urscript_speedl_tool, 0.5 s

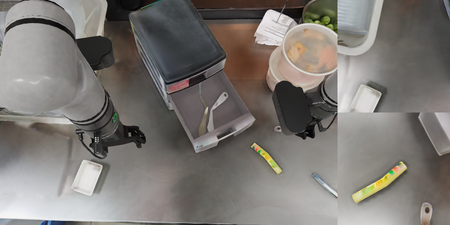R 275 665 208, 0 100 0, -12 0 99, 6. L -123 521 133, 0 100 0, 99 0 15, 61. Camera 713, -5 93 36, 100 5 0

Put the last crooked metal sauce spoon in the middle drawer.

speedl(in_tool([0.105, 0.029, -0.168, 0.00, 0.00, 0.78]), a=5) # right
rq_move(255) # right
speedl(in_tool([0.000, 0.000, 0.000, 0.00, 0.00, 0.00]), a=5) # left
rq_move(0) # left
